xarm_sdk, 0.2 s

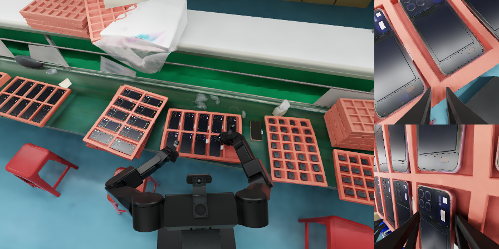R 538 -185 40, 34 58 -74, -13 -75 -65, 46. L 446 120 41, 46 -37 -81, -64 -77 -1, 19. Camera -149 40 1312, 54 0 -84, -3 -100 -2
right.set_servo_cartesian([538.4, -185.0, 40.3, -138.6, -10.2, -18.6])
right.set_gripper_position(393)
left.set_servo_cartesian([445.9, 119.9, 40.6, -179.1, -36.3, -40.5])
left.set_gripper_position(159)

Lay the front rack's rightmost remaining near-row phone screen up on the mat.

right.set_servo_cartesian([525.0, -170.8, 37.8, -133.9, -8.2, -17.2])
right.set_gripper_position(388)
left.set_servo_cartesian([439.2, 117.9, 29.7, -179.8, -35.2, -40.0])
left.set_gripper_position(167)
